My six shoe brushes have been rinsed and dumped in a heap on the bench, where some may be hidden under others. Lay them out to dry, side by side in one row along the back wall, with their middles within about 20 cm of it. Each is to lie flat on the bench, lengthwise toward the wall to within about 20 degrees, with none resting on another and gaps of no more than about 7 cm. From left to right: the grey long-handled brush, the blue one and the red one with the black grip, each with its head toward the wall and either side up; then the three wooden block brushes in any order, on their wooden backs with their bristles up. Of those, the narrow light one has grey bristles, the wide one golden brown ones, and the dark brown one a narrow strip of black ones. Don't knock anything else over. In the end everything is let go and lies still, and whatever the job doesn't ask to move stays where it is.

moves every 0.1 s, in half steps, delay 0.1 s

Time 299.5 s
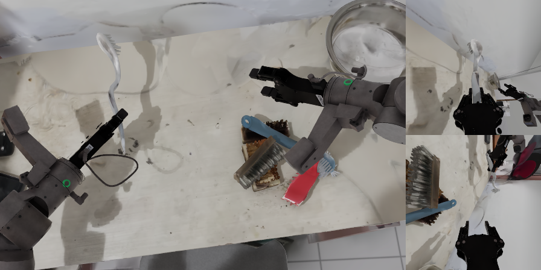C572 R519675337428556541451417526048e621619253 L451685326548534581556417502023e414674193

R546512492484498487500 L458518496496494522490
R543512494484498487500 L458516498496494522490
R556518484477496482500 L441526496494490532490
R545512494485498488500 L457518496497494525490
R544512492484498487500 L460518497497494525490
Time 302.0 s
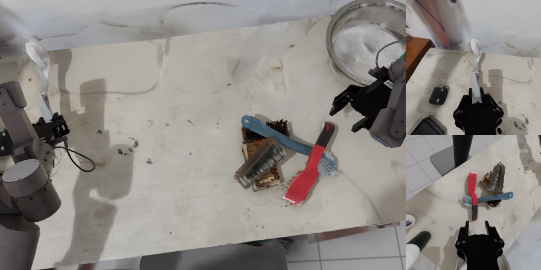C572 R561690323462591484419475553048e617612262 L409700330479567571595499530023e404672208

Re497480507 L493502502
R504498501 L496500500
L496500500
L496502499
L496502499
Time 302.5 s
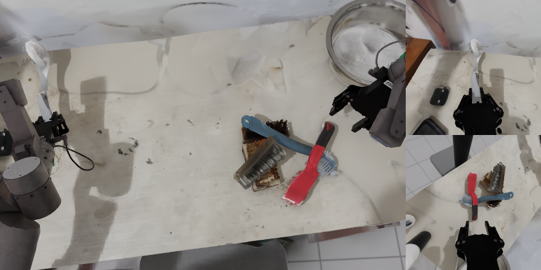C572 R561690323462591484419475552048e617610262 L408700331478567571595500530023e404672209

L496502499
hold
hold
hold
hold
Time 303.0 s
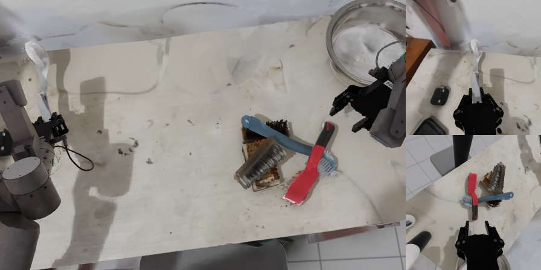C572 R561690323462591484419475553048e617610262 L408700331478567571595500530023e404672208

hold
R490526494 L500518500
R482548491 L500532500
R483554484 L503538499
R486542486 L503530499
R487534489 L501522498
R488528491 L501516498
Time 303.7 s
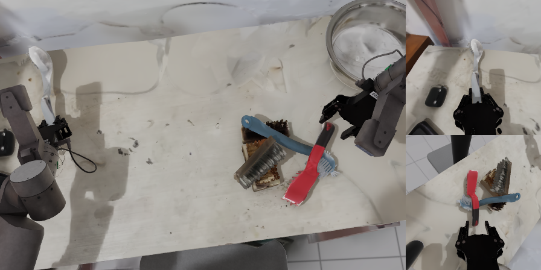C572 R558699322462591485419475553048e616612263 L408706331478567571595500530023e404672207

R492524493e494496510 L503514499
R494520493e494494510 L503512499
R497516497 L503510499
R496512499 L502508501
R497514497 L502508501
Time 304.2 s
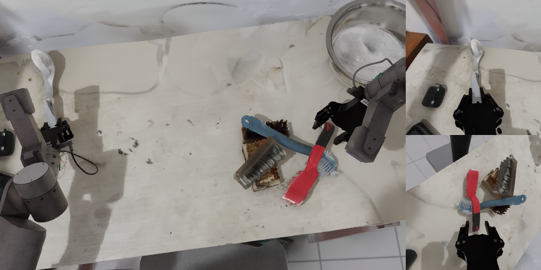C572 R556704321462591484419475552048e614612265 L408710330478567571595500530023e403672207

R497514497 L502508501
R499510497498500499460 L502506501500500500514
R499506497498500499460 L503504499499500502514
R501504498501500498464 L503502499500500500513
R501504498501500498476
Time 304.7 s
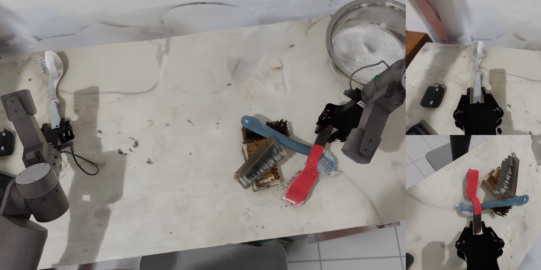C572 R555706320462591484419475553025e614613266 L408711331477567571595501530034e403672207

R501502496500500500476
R501502498498500499476
hold
hold
hold
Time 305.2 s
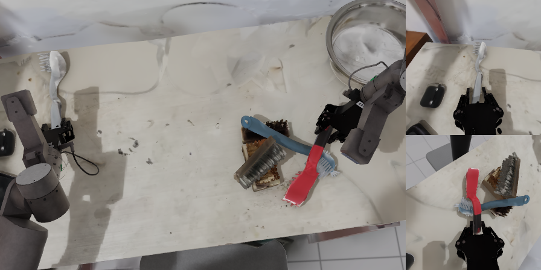C572 R555707320462591484418476553025e614613266 L408711330477567571595500530036e404672207

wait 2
R501472498 L504480489
R498444499 L508460480
R478424500498506506490 L508438480
R460422497493512508490 L509428484
R438430488485518511490 L506418507502500501534
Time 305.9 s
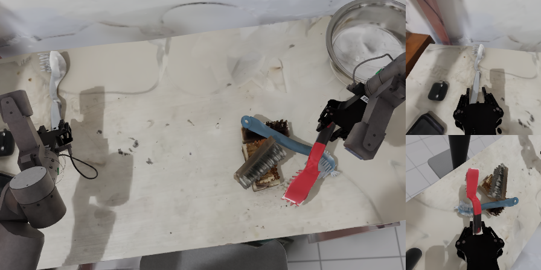C572 R554698319462591482420477555025e615610264 L409705327478568570595500530036e404672205

R420440483481522514490 L504414527502500501534
R421452482481520514490 L500442528504500501523
R431458483482518512490 L500474515504500500506e482490519
R441464485486516509490 L499496502e471484503
R441464485486516509490e493484508 L494498500
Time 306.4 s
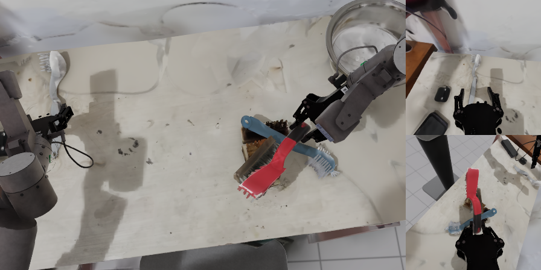C572 R537685315448582476434480573025e614608266 L411691330479567571595499530069e406674211

R435462485485518511490e492482510 L497498501
R444466489486516507490
R440472493484520507490 Le481488503
R432474499482526508490 Le478486502
R452482496489516506490 L496498500
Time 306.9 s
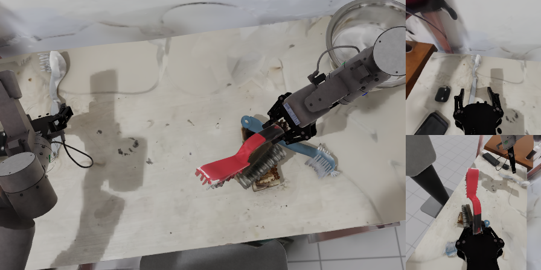C572 R521677312437574476452488587025e612605268 L411691330478567571595500530069e403672212

R457492505490518503490
R446496517484528502490
R434496519482530502490
R434500521482532502490
R435498522484532502490 Le484490502
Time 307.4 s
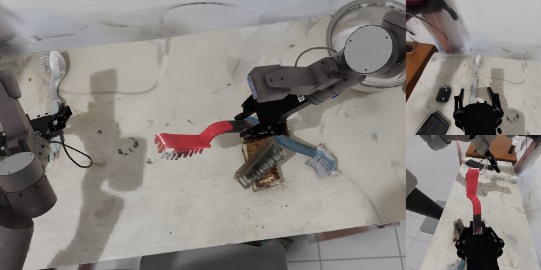C572 R507676316430570482475500597025e609606272 L410690330478567571595500530069e402671212

R435498517484532502490 Le484490502
R435498517482532502490
R435498517482532502490e474528522
R434498519483532500490e474532522
R431496518482532502490
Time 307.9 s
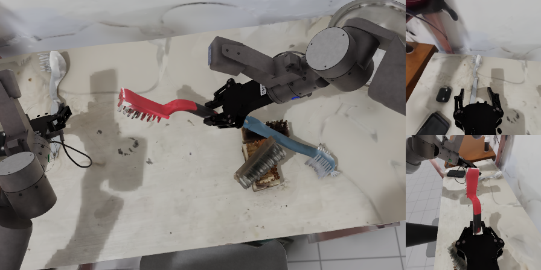C572 R492676322427568495507515599025e603610278 L410690330478567571595500530069e400670212

R431498518481532503490
R434498519482532502490
R436498520482532502490
R434496521484532502490
R435502517484534502490
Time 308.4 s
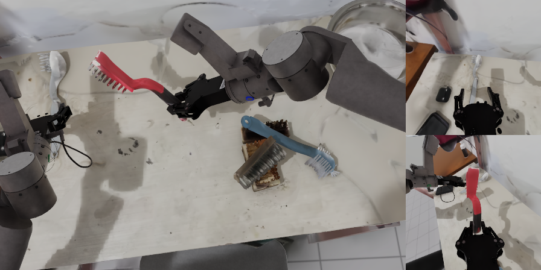C572 R477677328427568507536531588025e593616284 L410690330478567571595500530069e400670212

R435506513482532502490e451544519 Le491494501
R439516506481532499490e448548516 Le491494501
R443524503481532499490
R446532496481532499490
R446534496482534497490
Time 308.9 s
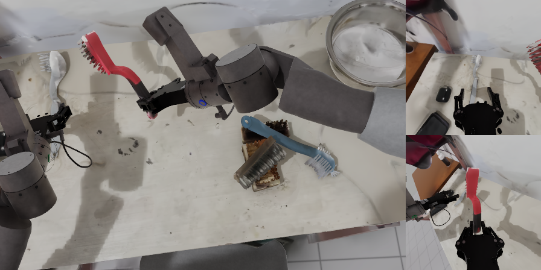C572 R463682331432571518562542567025e581625288 L410690330478567571595500530069e399669212

R447536494482532497490
R447534494482532497490
R467520496490520498490
R468516494489516500490
R470520501487520499490
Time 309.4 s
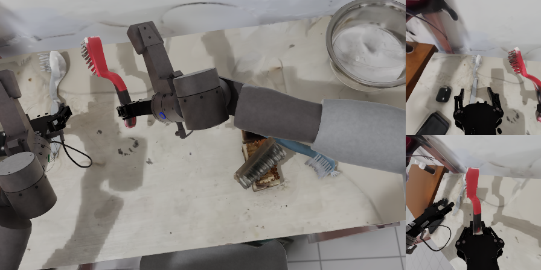C572 R453690330439576525576547545025e569632290 L410690330478567571595500530069e399669212

R467520497490520498490e452536492
R479510498494512500490e471530491
R480508496493510502490
R484510502494512500490
R481508499494510500490
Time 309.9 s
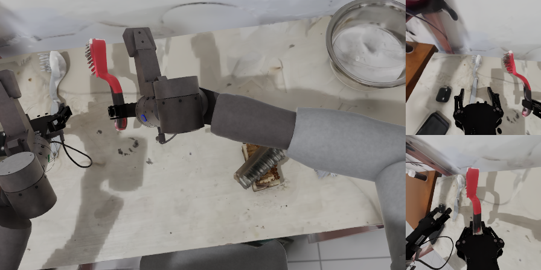C572 R448695330445579527583548528025e560638288 L410690330478567571595500530069e399669212

R484506498496508500490
R485506500496508500490e478520491
R486506499496508500490e477522489
R484506498494510500490
R489504500496506500490
